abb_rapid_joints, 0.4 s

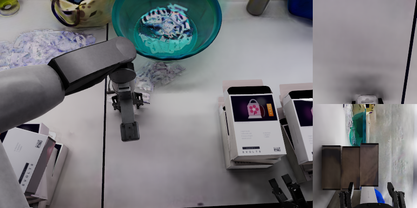R joints -76 7 14 -121 -91 -20 -47, 190 -212 125, 95 32 0, 0 0 100, 69. L joints -93 28 126 -78 11 -32 -51, 446 157 14, 0 0 -100, -11 99 0, 46. Camera 124 95 803, 38 -3 -92, -5 -100 1
T_ROB_R: MoveAbsJ [-76.3,7.2,13.5,-121.1,-91.5,-20.3,-46.8], vmax, fine, tool0;
T_ROB_R: g_MoveTo 69.4;
T_ROB_L: MoveAbsJ [-93.5,28.4,126.2,-77.9,11.4,-32.5,-51.3], vmax, fine, tool0;
T_ROB_L: g_MoveTo 46.1;

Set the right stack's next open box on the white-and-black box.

T_ROB_R: g_MoveTo 70.1;
T_ROB_L: MoveAbsJ [-93.4,28.4,126.2,-77.7,11.6,-32.6,-51.2], vmax, fine, tool0;
T_ROB_L: g_MoveTo 27.5;
